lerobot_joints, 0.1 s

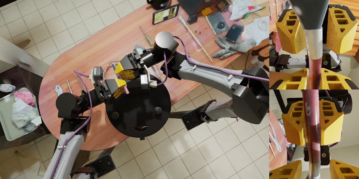R joints 24 94 54 39 -68 -80, 306 -8 274, -3 100 -1, 19 2 98, 31. L joints -29 86 46 40 61 -100, 265 -1 279, 1 -100 0, 18 0 98, 11. Camera 148 10 775, 16 -8 -98, -44 -90 0
{"right_j1.pos": 23.8, "right_j2.pos": 94.0, "right_j3.pos": 54.0, "right_j4.pos": 38.6, "right_j5.pos": -68.0, "right_j6.pos": -80.4, "right_grip.pos": 34, "left_j1.pos": -28.9, "left_j2.pos": 85.8, "left_j3.pos": 46.2, "left_j4.pos": 39.6, "left_j5.pos": 60.7, "left_j6.pos": -100.3, "left_grip.pos": 12}

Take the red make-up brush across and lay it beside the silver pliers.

{"right_j1.pos": 23.1, "right_j2.pos": 93.6, "right_j3.pos": 53.6, "right_j4.pos": 38.5, "right_j5.pos": -68.6, "right_j6.pos": -80.5, "right_grip.pos": 34, "left_j1.pos": -23.7, "left_j2.pos": 81.5, "left_j3.pos": 43.8, "left_j4.pos": 35.2, "left_j5.pos": 64.8, "left_j6.pos": -97.5, "left_grip.pos": 0}
